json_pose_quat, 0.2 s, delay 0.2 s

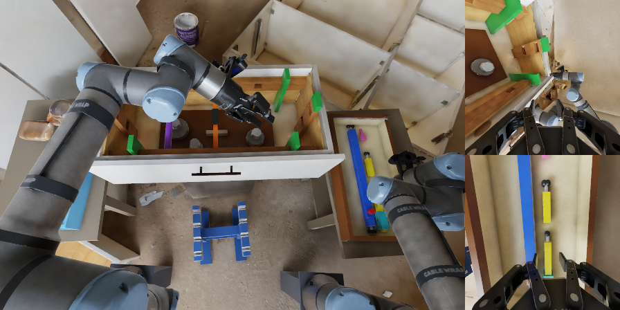R 368 -569 607, 0 0 -100, 4 -100 0, 53. L 489 -86 886, -21 -79 -58, -18 -55 82, 52. Camera 148 6 1476, 37 -1 -93, 4 -100 2
{"right": {"position": [0.368, -0.569, 0.607], "rotation": [0.002, 1.000, 0.018, 0.000], "gripper": 0.053}, "left": {"position": [0.489, -0.086, 0.886], "rotation": [0.458, 0.878, -0.132, -0.051], "gripper": 0.052}}

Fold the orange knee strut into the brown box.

{"right": {"position": [0.369, -0.570, 0.615], "gripper": 0.052}}
